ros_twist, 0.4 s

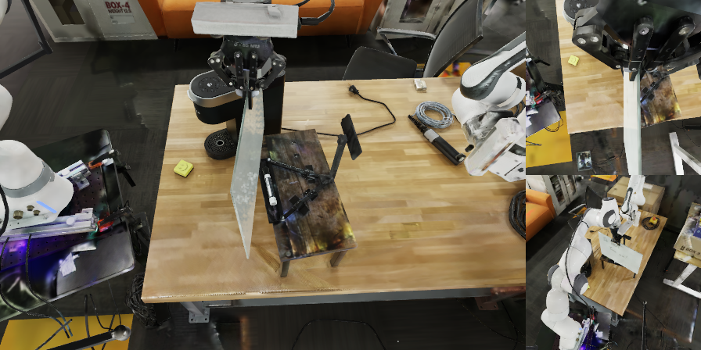R 567 -311 547, -12 -23 -97, 88 -48 0, 6. Camera 423 -711 952, 22 50 -84, 92 -40 0

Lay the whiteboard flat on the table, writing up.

twist: {linear: {x: -0.090, y: 0.020, z: 0.003}, angular: {x: 0.00, y: -0.01, z: -1.41}}
gripper: {position: 0.000}
